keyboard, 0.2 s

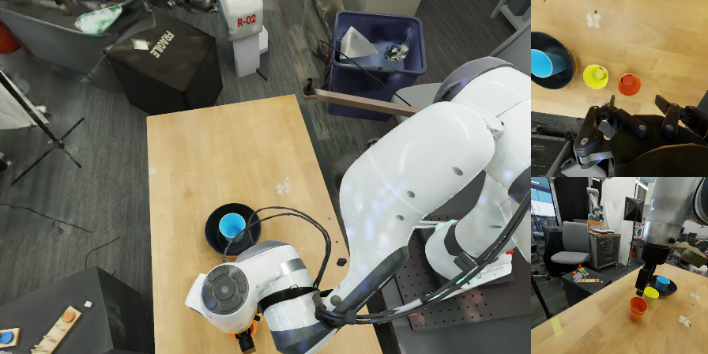R -60 834 101, 0 100 0, 38 0 -93, 88. Camera 1006, 0 86 50, 100 0 0

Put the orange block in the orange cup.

esc
